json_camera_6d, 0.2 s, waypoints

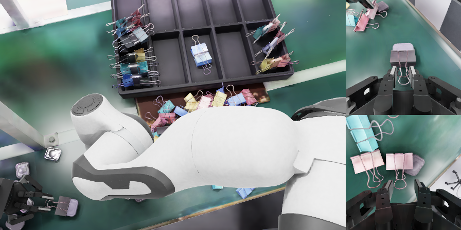R -136 199 858, 12 68 73, 83 34 -45, 38. L -359 247 859, 65 34 68, -19 94 -28, 22. Camera 936, 0 -37 -93
{"right": {"position": [-0.136, 0.199, 0.858], "rotation": [0.551, -0.654, 0.518, 0.827, 0.341, -0.448], "gripper": 0.038}, "left": {"position": [-0.359, 0.247, 0.859], "rotation": [0.732, -0.057, -0.679, -0.190, 0.940, -0.284], "gripper": 0.022}}

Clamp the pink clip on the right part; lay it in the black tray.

{"right": {"position": [-0.137, 0.206, 0.866], "rotation": [0.544, -0.644, 0.538, 0.834, 0.344, -0.431], "gripper": 0.038}, "left": {"position": [-0.356, 0.253, 0.849], "rotation": [0.774, -0.064, -0.630, -0.178, 0.933, -0.314], "gripper": 0.000}}
